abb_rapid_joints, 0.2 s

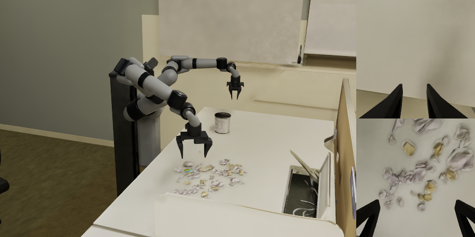R joints -34 139 -33 -117 19 -38 -65, 305 -461 150, -1 0 -100, 97 26 -1, 89. L joints -41 89 -19 -107 2 7 -94, 470 419 130, 0 -1 -100, -100 0 0, 28. Torso joints 517. Base. Camera 432 -1875 823, -12 93 -34, 99 13 0
T_ROB_R: MoveAbsJ [-33.8,138.8,-33.0,-116.9,19.1,-38.4,-64.8], vmax, fine, tool0;
T_ROB_R: g_MoveTo 89.1;
T_ROB_L: MoveAbsJ [-41.0,88.7,-19.4,-107.5,2.0,6.8,-93.5], vmax, fine, tool0;
T_ROB_L: g_MoveTo 28.1;
Set_torso [516.7];
Set_base [0.0,0.0,0.0];

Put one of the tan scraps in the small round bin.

T_ROB_L: g_MoveTo 28.4;
Set_base [10.5,-0.1,0.3];
